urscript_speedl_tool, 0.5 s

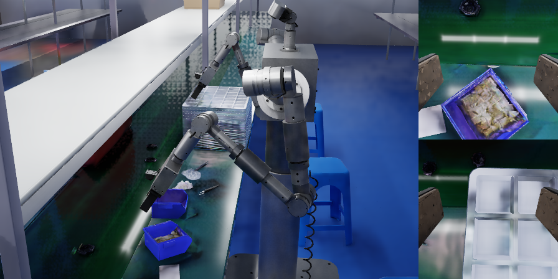R -61 589 2238, -54 84 7, 12 -1 99, 78. L -184 694 1360, -54 84 6, 12 1 99, 78. Camera 854, 0 34 94, 100 0 0

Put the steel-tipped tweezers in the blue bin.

speedl(in_tool([-0.001, -0.001, 0.000, 0.00, 0.00, 0.00]), a=5) # right
rq_move(1) # right
speedl(in_tool([0.002, 0.311, 0.044, -0.57, -0.07, 0.82]), a=5) # left
rq_move(0) # left
